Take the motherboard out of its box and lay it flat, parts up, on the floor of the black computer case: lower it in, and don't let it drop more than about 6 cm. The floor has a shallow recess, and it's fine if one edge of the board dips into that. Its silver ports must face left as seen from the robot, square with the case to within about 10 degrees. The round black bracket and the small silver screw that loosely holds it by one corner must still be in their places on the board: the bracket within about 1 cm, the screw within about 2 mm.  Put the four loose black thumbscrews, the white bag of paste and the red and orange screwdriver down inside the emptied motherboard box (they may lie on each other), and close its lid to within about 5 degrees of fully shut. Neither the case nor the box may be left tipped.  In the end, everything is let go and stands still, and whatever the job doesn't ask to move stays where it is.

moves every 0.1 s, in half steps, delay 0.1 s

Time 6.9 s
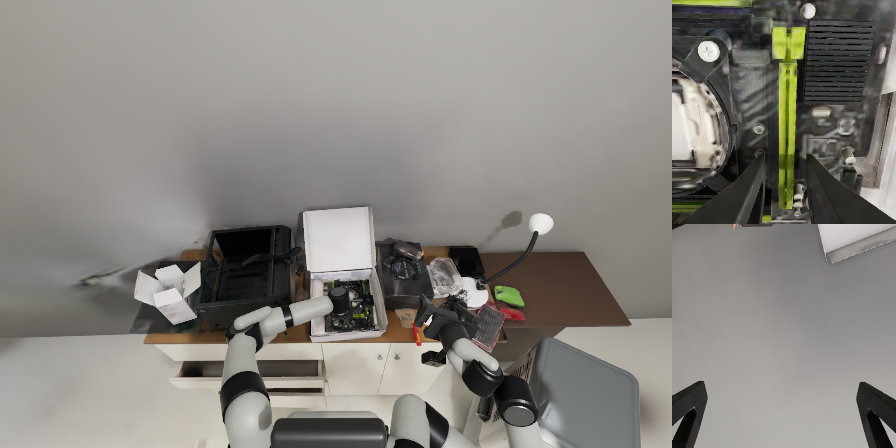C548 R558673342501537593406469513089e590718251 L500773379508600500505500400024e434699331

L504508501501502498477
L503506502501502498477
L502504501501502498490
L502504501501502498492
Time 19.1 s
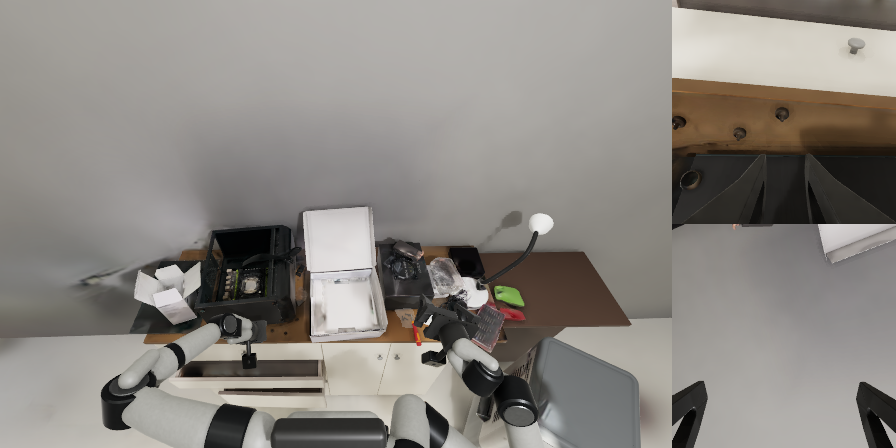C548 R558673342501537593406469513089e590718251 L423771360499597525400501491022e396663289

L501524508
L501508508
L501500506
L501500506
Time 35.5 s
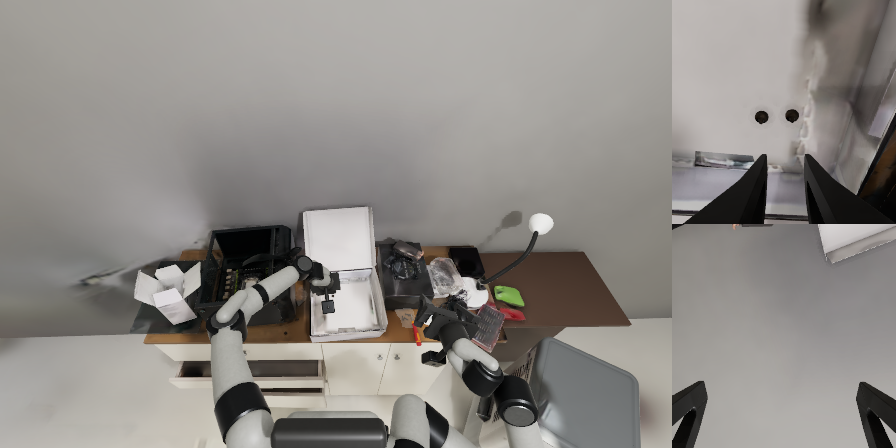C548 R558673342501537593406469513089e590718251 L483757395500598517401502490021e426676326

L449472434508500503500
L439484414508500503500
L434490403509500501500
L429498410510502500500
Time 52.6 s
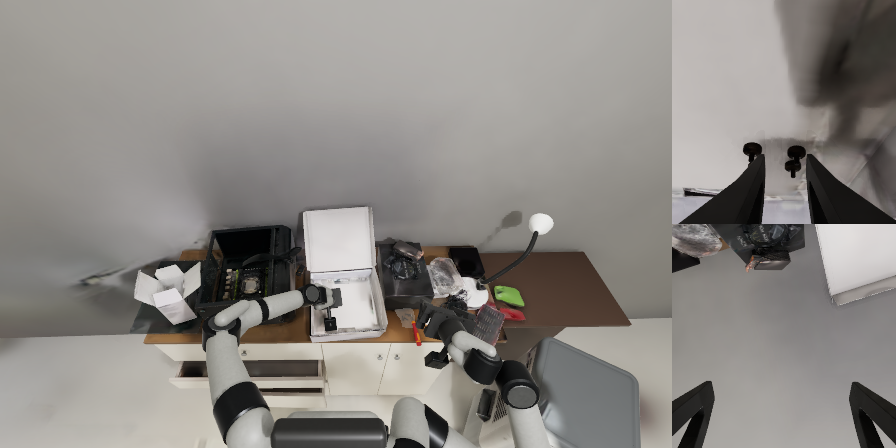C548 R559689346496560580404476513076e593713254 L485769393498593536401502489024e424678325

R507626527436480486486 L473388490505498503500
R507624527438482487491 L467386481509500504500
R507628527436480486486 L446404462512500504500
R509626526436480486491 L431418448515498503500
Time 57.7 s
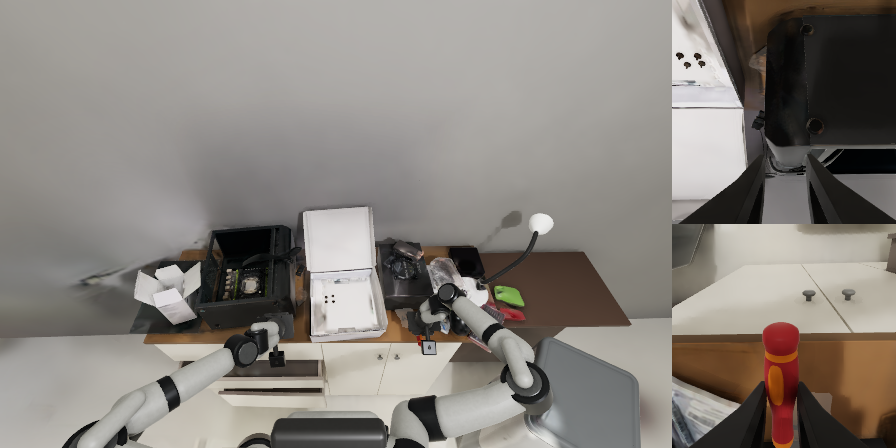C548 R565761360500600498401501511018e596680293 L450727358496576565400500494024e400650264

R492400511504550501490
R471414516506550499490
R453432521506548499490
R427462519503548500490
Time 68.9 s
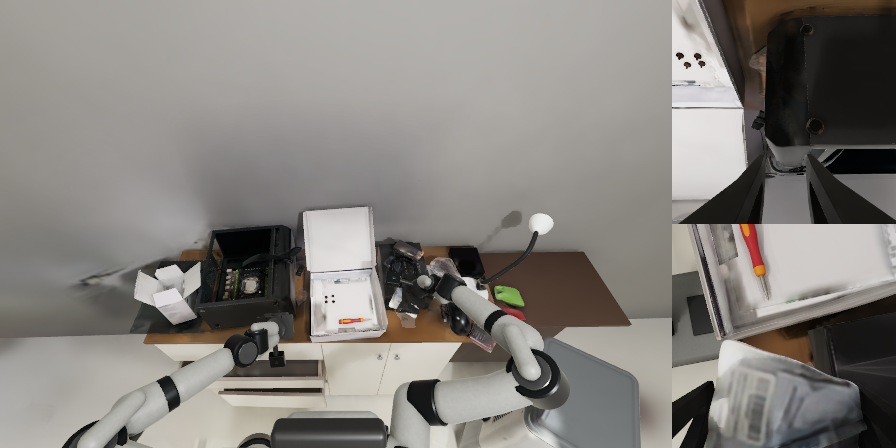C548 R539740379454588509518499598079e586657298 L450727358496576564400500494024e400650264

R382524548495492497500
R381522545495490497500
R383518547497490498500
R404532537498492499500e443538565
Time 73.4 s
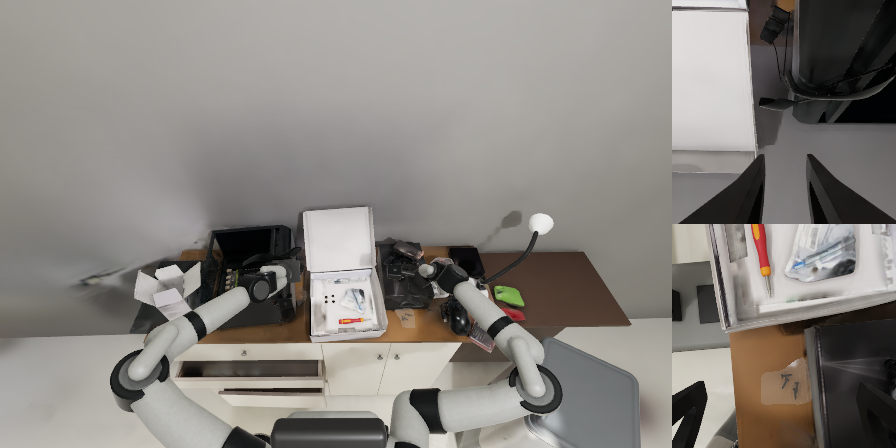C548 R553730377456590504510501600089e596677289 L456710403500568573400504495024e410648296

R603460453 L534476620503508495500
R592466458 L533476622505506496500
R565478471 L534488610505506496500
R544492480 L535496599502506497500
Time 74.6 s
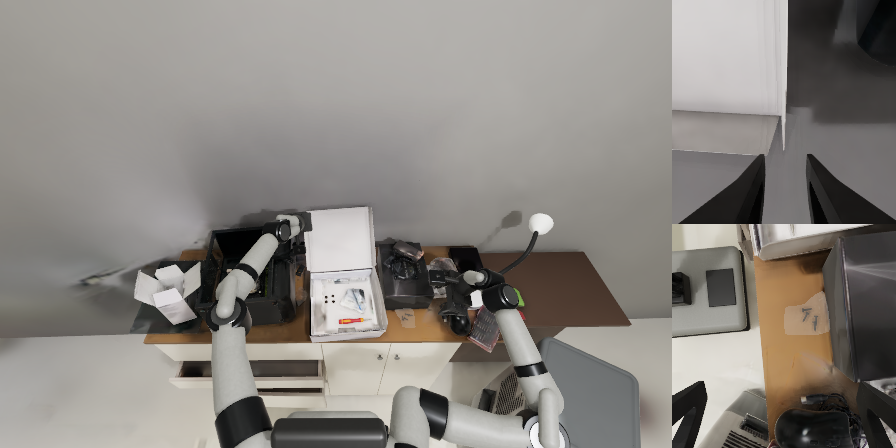C548 R574723368454589505510500599089e601697276 L463709446505563577400508500024e435663327

L506502499
L506502499
L506502499
L503502500
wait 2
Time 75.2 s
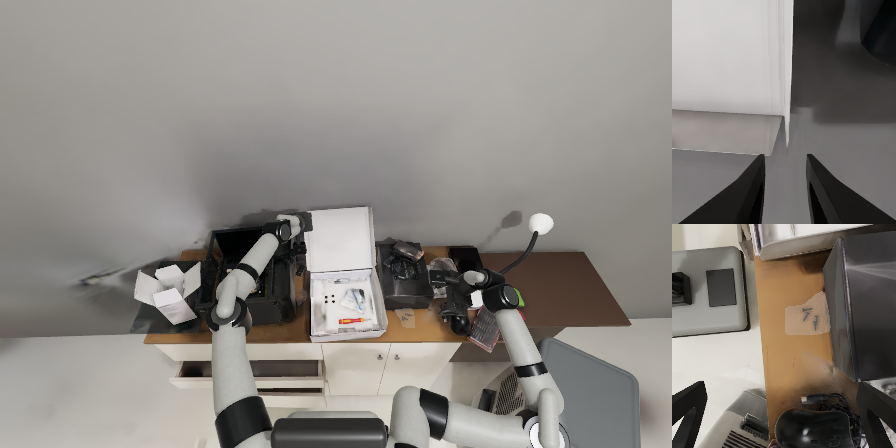C548 R574723368454589504510500599089e601697276 L463709446506563577400509501024e435663327

hold
L500510507
L500518514
L499530522
L503538527
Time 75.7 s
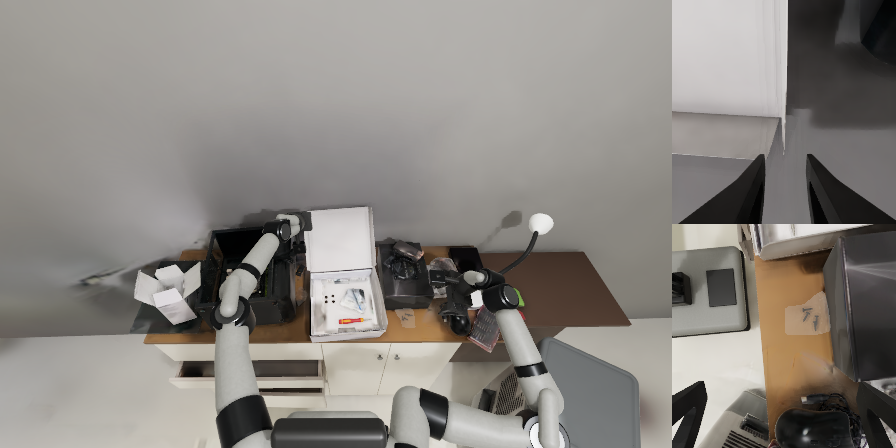C548 R574723368454589504510500599089e601697276 L463711448506563577400509500024e438665329

L504536522
L510530514
L510516507500502500476
L506506502500500500476
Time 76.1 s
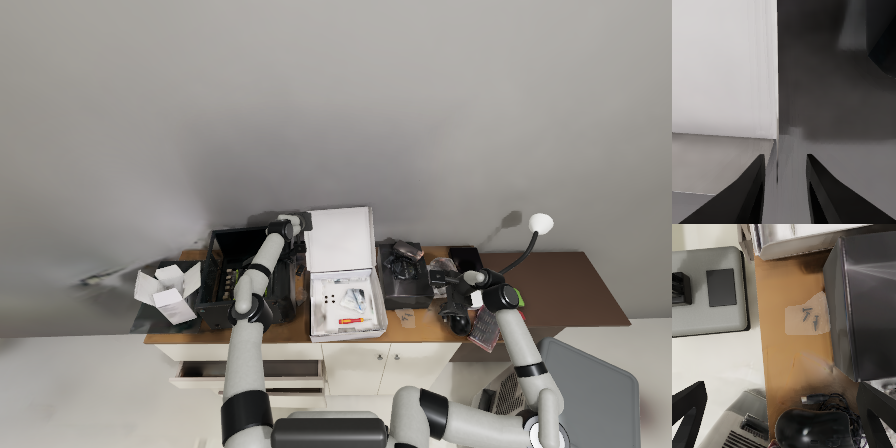C548 R574723368454589504510500599089e601697276 L462716453506563577400509501017e445669332

L502500501500500500490
hold
hold
hold
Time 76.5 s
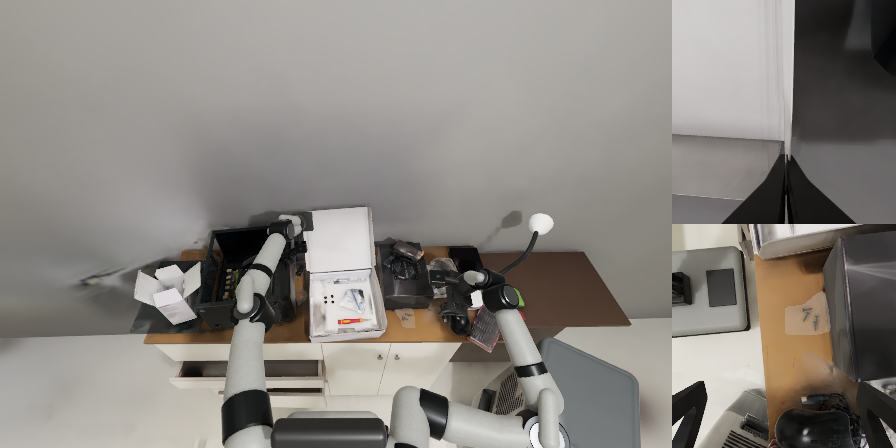C548 R574723368454589504510500599089e601697276 L463716453506563577400508501000e444669332

L500494490507498500500
L500488480514498500500
L498470459528500503500
L489476467522498504500
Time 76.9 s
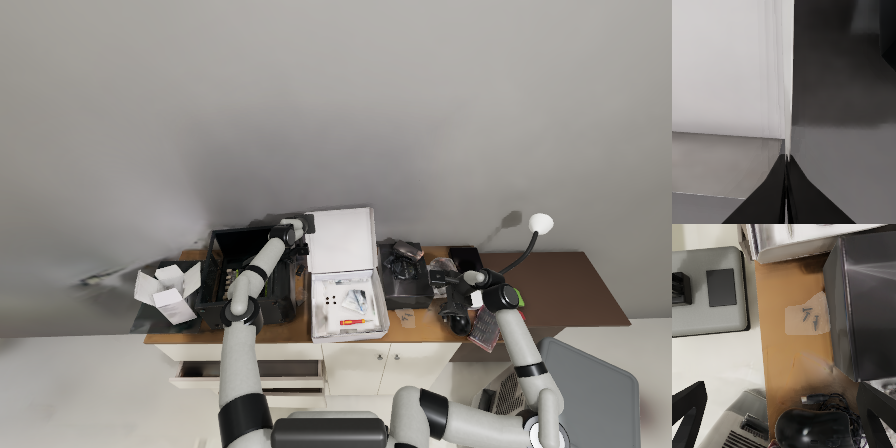C548 R574723368454589504510500599089e601697276 L466714449507554584400508503001e437666328

L484472454526496501500
L485466435542496503500
L491466413549498503500
L491476413549496503500
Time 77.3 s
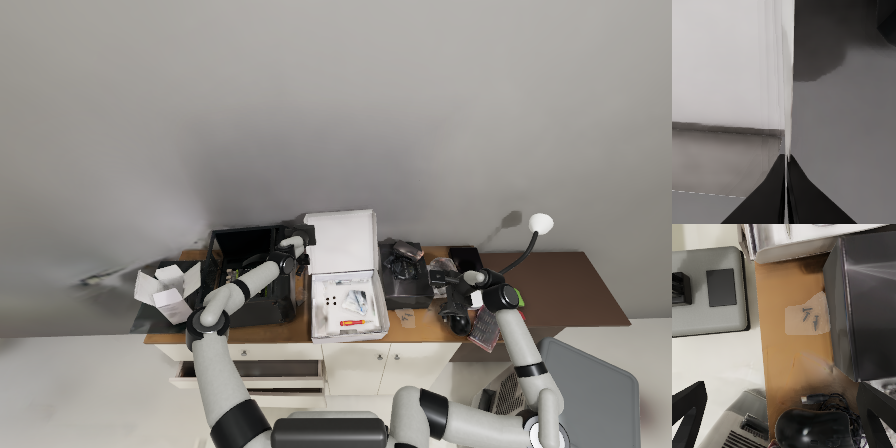C548 R574723368454589504510500599089e601697276 L466709436506530595400506505001e423662319

L492488411546498504500
L495500410539498504500
L495510410534496504500
L497518412534496504500
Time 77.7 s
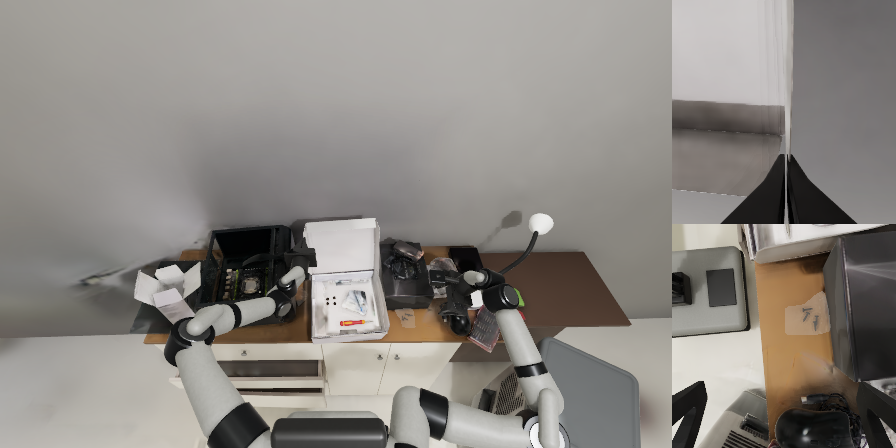C548 R574723368454589504510500599089e601697276 L467708417505498600400502505001e418662314

L497528414534498504499
L503532424522498504514
L503532434511498505507
L505534437495496504511
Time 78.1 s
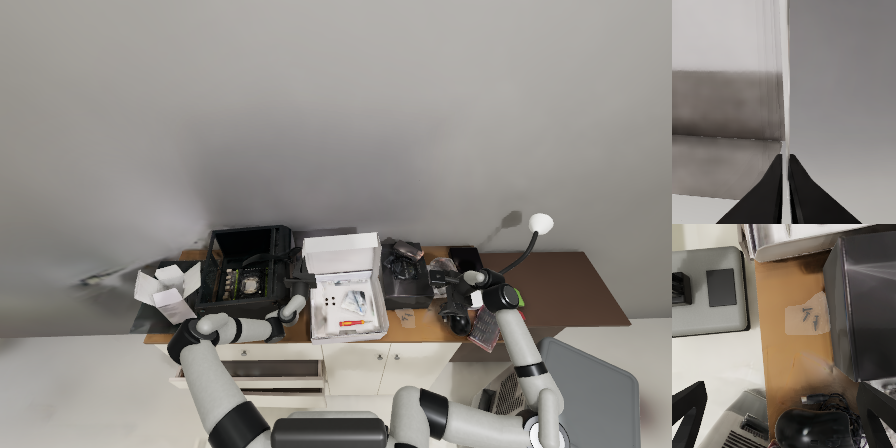C548 R574723368454589504510500599089e601697276 L466713401504481598400497503009e418664315

L510526438486494500506
L505534435471490499512e474486471
L493544438463488500508e464486464
L489556440461488496505
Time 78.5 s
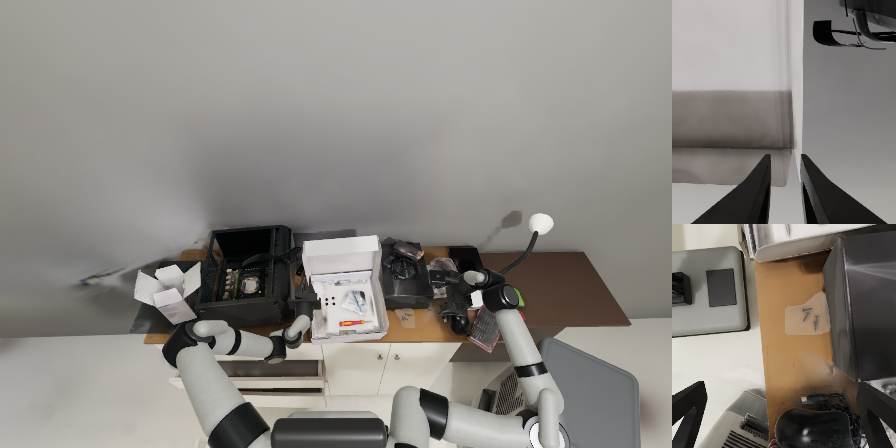C548 R574723368454589504510500599089e601697276 L469722389501498600400498500019e416663313

L495560442462490495500
L499566443465492497500
L500572446468494497500e468534487
L498576454475496497500e465550494
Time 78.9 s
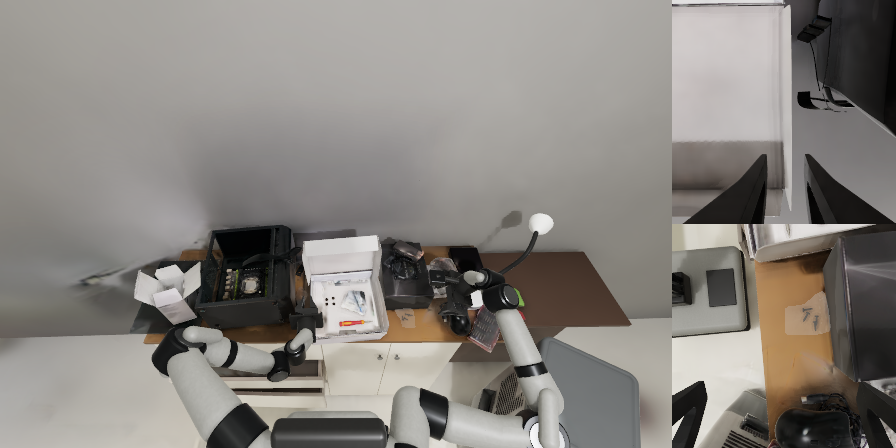C548 R574723368454589504510500599089e601697276 L469736376494526596400499494021e412665310

L494586454478496496500
L494576467483498500500
L495564477489498502500
L501552478493498500500e486550502
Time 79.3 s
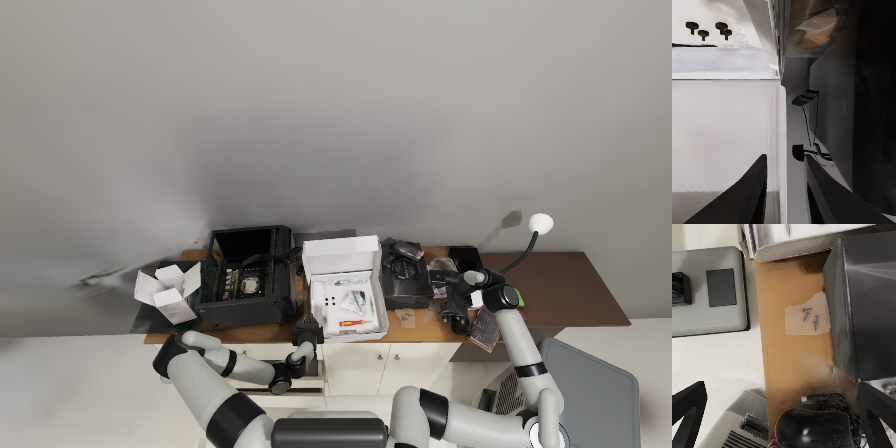C548 R574723368454589504510500599089e601697276 L469750370494537593400500494021e408673310

L501548474493498500500e482552497
L495532459490498500500
L493512448490498500500
L495494442492498501500
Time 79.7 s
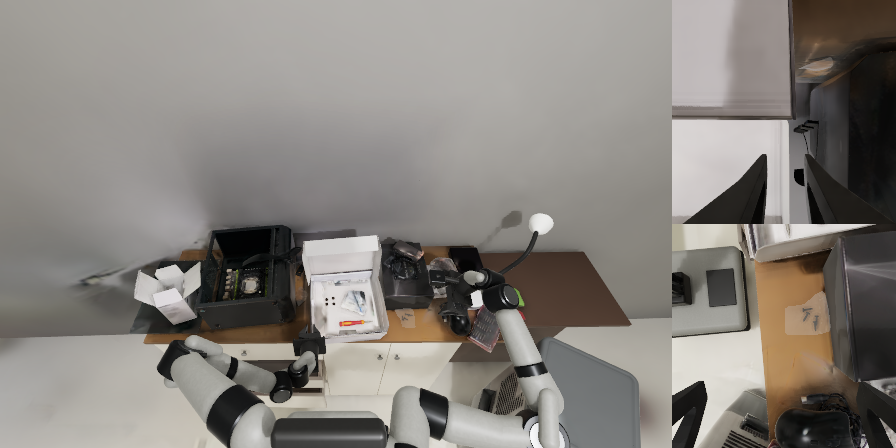C548 R574723368454589504510500599089e601697276 L471758361496544590400501494021e406680310

L494484447494496501500
L490454456e471470457
L484432461e465450438
L477438474
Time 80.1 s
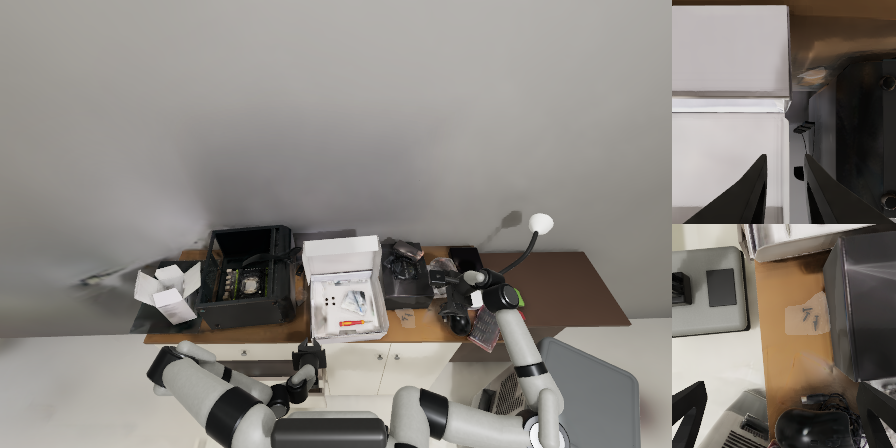C548 R574723368454589504510500599089e601697276 L470752350495548588400502494021e403676305

L482454484
L491474496
L497486500
L499494502
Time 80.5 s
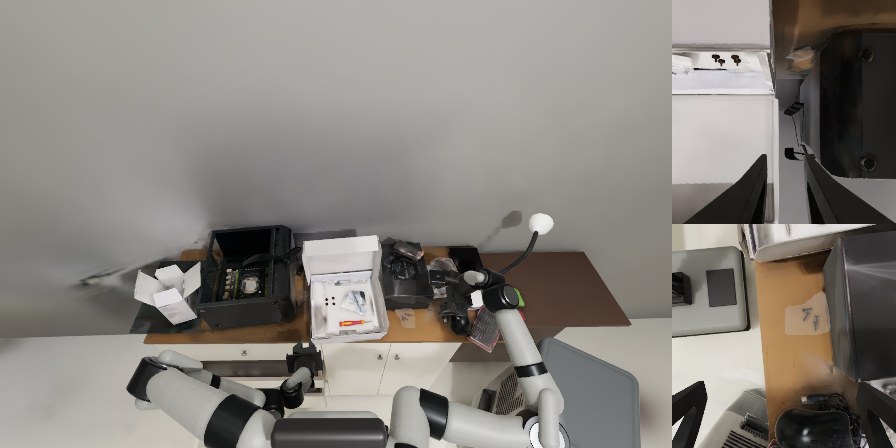C548 R574723368454589504510500599089e601697276 L468746348494547588400501492021e400671299

L496496502
L496496502
L496496502
L500498500
hold
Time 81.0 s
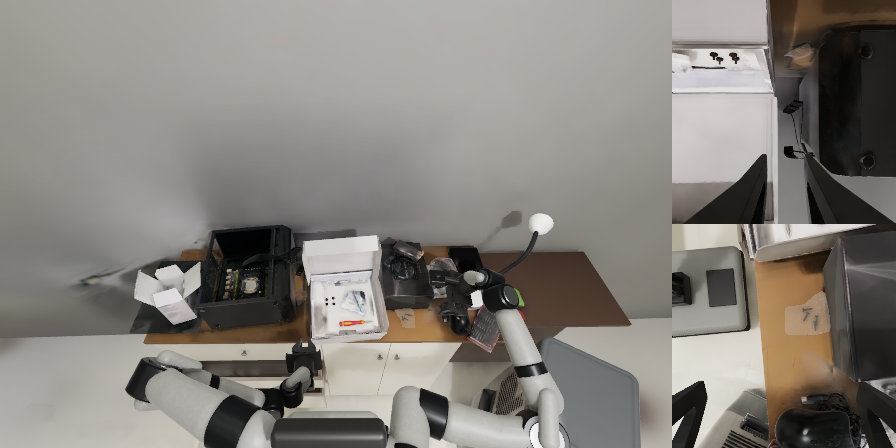C548 R574723368454589504510500599089e601697276 L468746348493546588400501492021e400670298

hold
L500490510
L499480522502502501500
L497456552507504500500
L497438576513506499500
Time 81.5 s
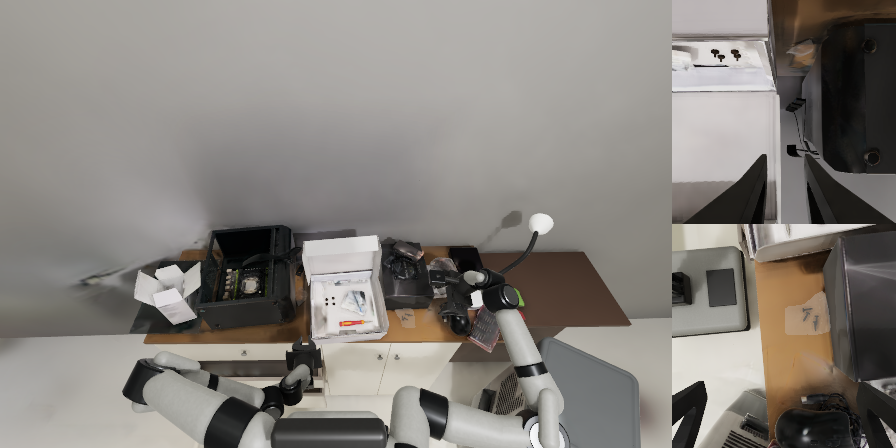C548 R574723368454589504510500599089e601697276 L468744351495546588400500494021e400668297

L496420595517506500500
L492418600516506502500
L490416606516506502500
L489418605514506500500
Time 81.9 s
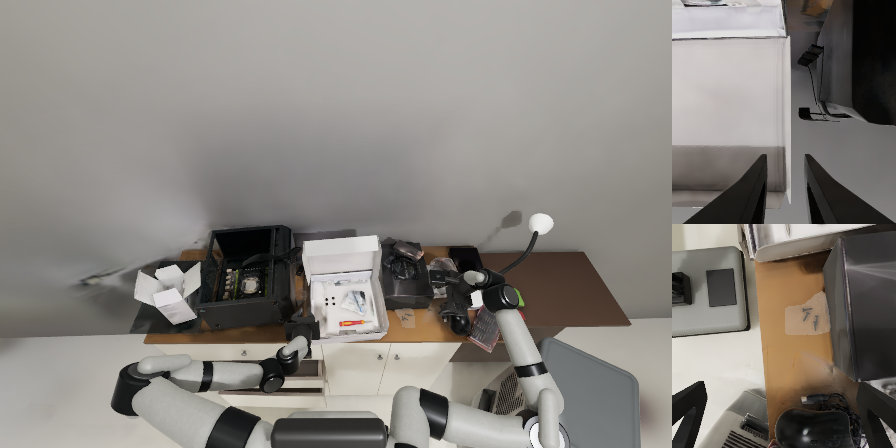C548 R574723368454589504510500599089e601697276 L468728369500537593400500500021e400661293

L489434601509504501505
L489450598506500502505
L496472571
L507486542
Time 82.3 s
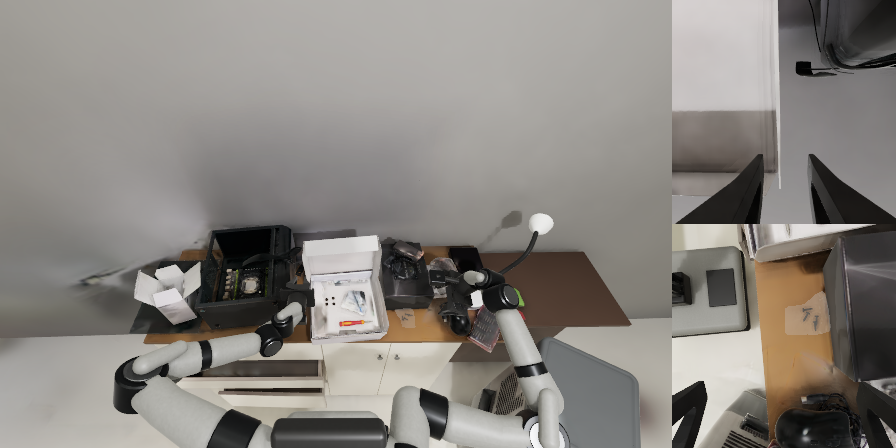C548 R574723368454589504510500599089e601697276 L465715390501530595400499501026e402658294

L510498517
L504500508
L502500504
L503502502
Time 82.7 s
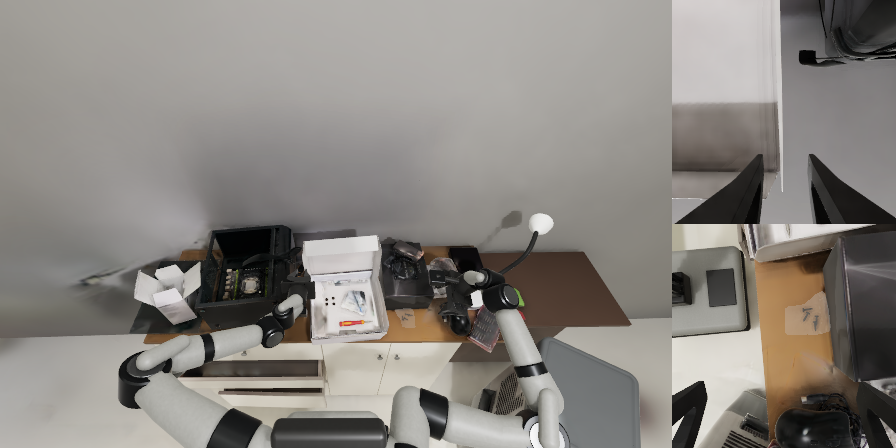C548 R574723368454589504510500599089e601697276 L466714393501530595400498502026e403658296

L503502502
L502500504
hold
hold
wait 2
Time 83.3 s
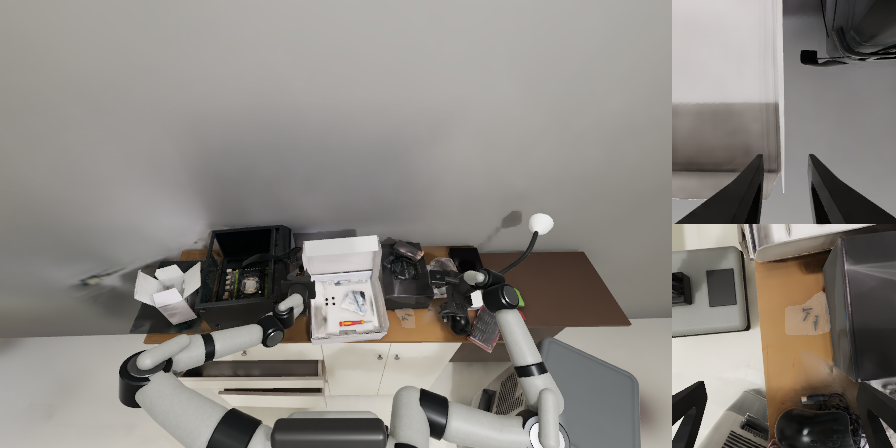C548 R574723368454589504510500599089e601697276 L466714393502531595400499502026e403658296

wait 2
L502500511
L501500523
L502498538
L503498547
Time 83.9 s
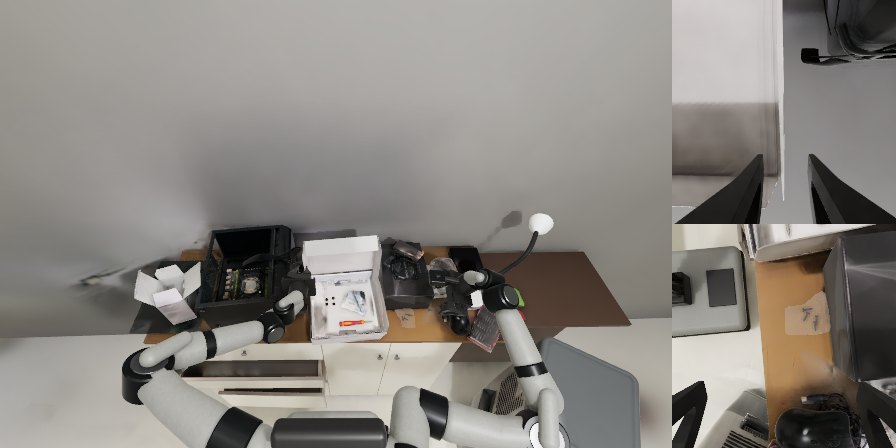C548 R574723368454589504510500599089e601697276 L466714398501531595400499502026e404659299

L505496541
L505500528
L503502512500502500474
L501502506500500500474
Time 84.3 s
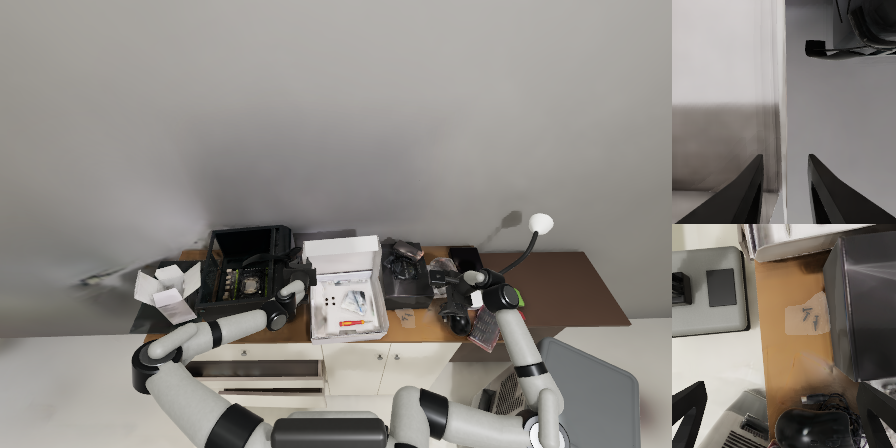C548 R574723368454589504510500599089e601697276 L466713404502530595400499502019e405660302

L500500500500500500488
hold
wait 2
L500504490507500500499
L501508478513500502499
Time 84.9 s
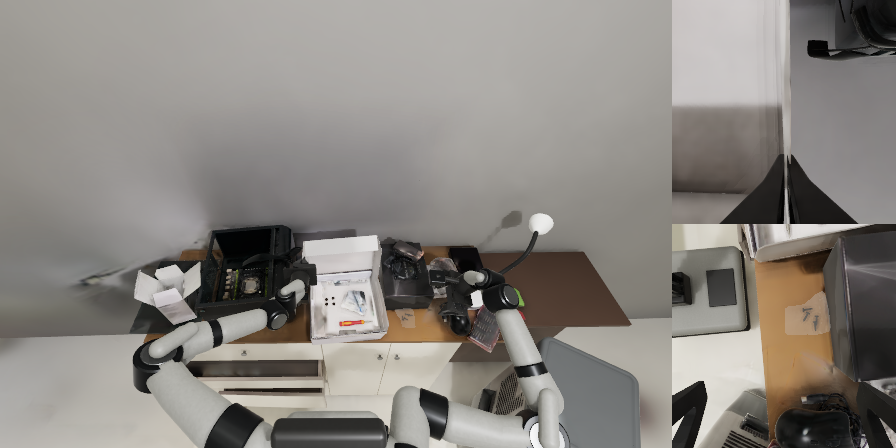C548 R574723368454589504510500599089e601697276 L467713404503529596400499503002e405661303

L502518460523498502499
L503522448529498501499
L502530445532498501499
L506530447533500502499
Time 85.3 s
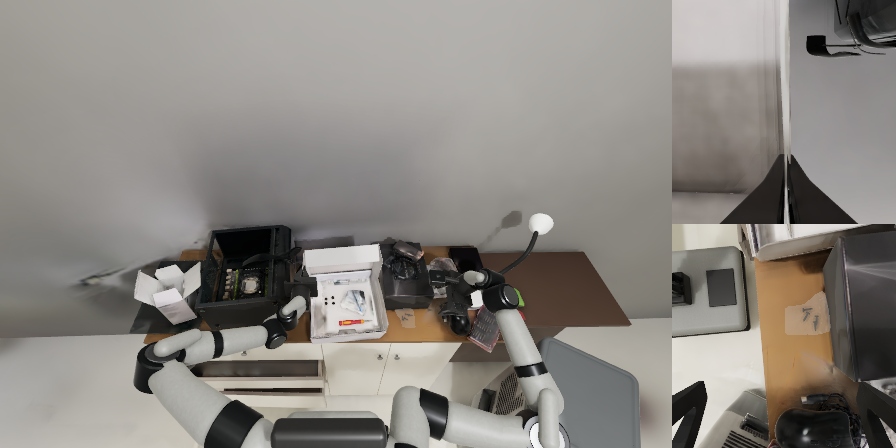C548 R574723368454589504510500599089e601697276 L467717395502510600400497502001e405666305

L505536452530500502499
L505538455530498502499e541526549
L502534462517498500514e557498551
L508524471504498501505
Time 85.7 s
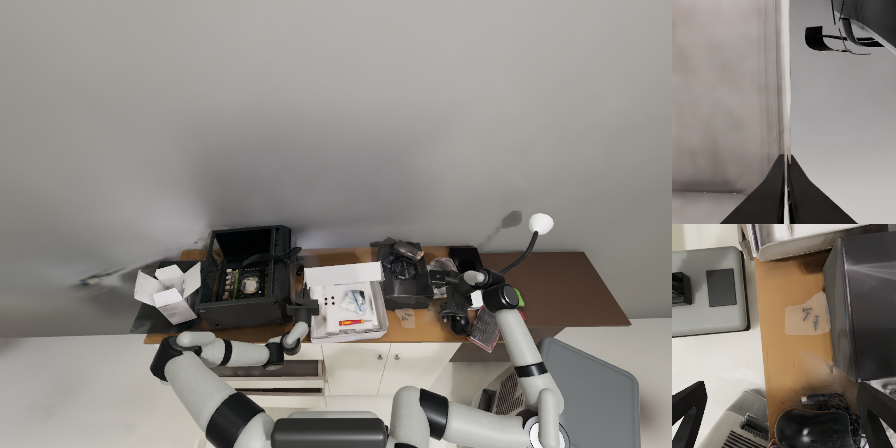C548 R574723368454589504510500599089e601697276 L468726385502491600400495501004e409670310

L508514469482494497506
L512512462466492496500
L511526454459492492513
L500544456457490494510e464496467
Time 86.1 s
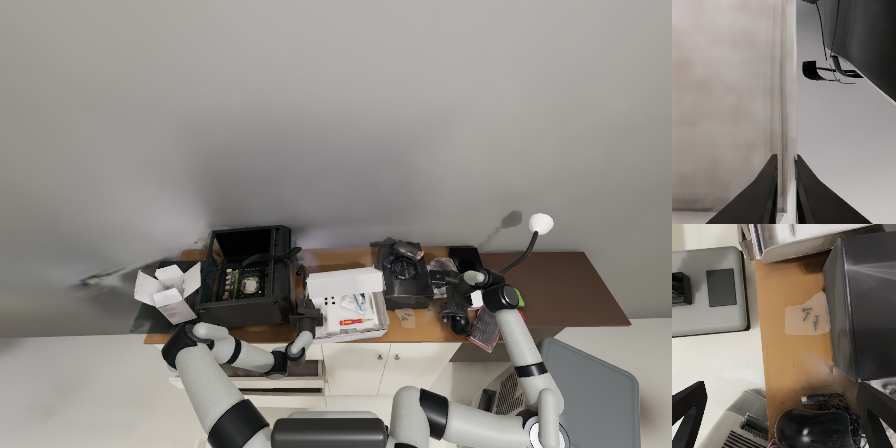C548 R574723368454589504510500599089e601697276 L470731379496508600400497497011e414666313

L496536468468494497509e458512470
L492524480479494495500
L490516490490494497500
L498502496
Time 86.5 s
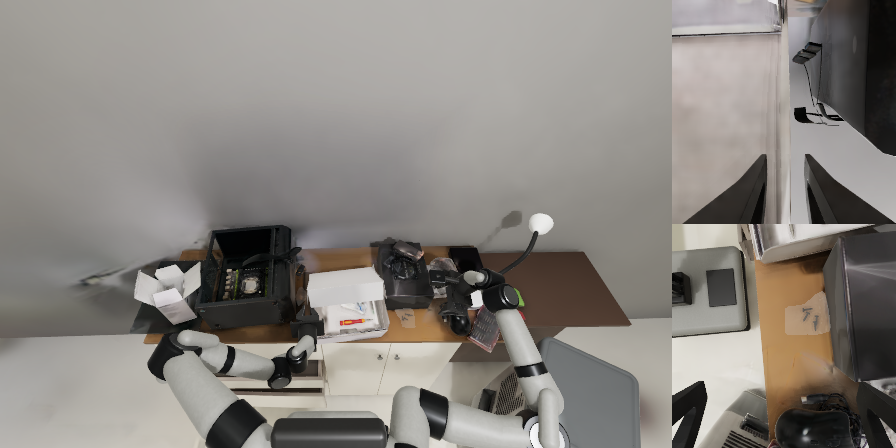C548 R574723368454589504510500599089e601697276 L469737373493528596400498493022e410666308

hold
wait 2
L500512493497500498500
L500526486494500498500
L502548477490498497500
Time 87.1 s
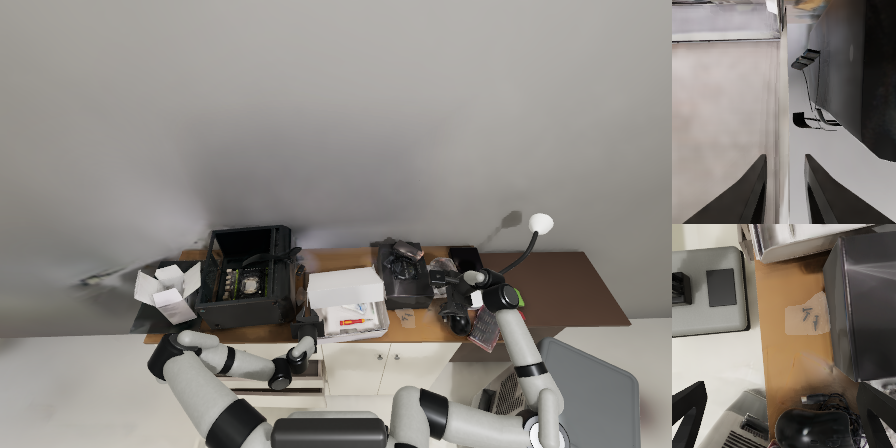C548 R574723368454589504510500599089e601697276 L469740372492531595400499492022e409668309

L501560471488498496500e484550506
L501566471487498498500e482558504
L495562477488496499500
L495552479493498500500
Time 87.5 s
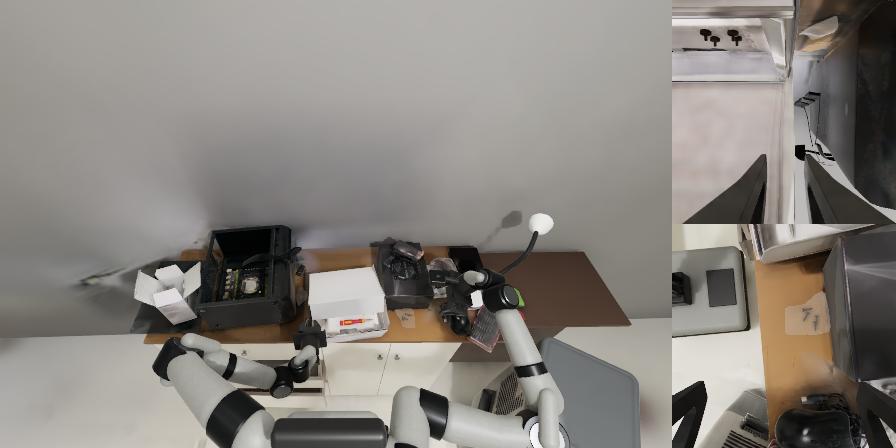C548 R574723368454589504510500599089e601697276 L470751366493539592400501492022e407676310

L498548479494498501500
L504530461493498500500
L505516445490500500500e487516488
L506496440491500499500e479504478
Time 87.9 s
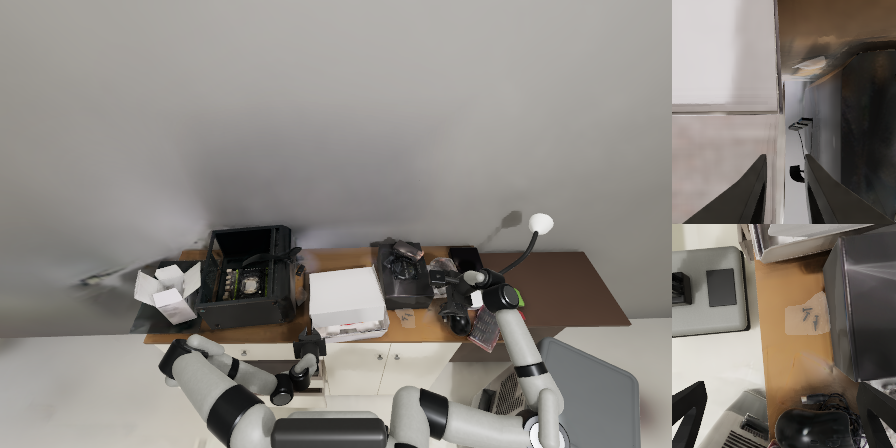C548 R574723368454589504510500599089e601697276 L471758359493543590400501492022e407680310

L496490440493498500500
L487466449
L484440454496498502500
L484436474
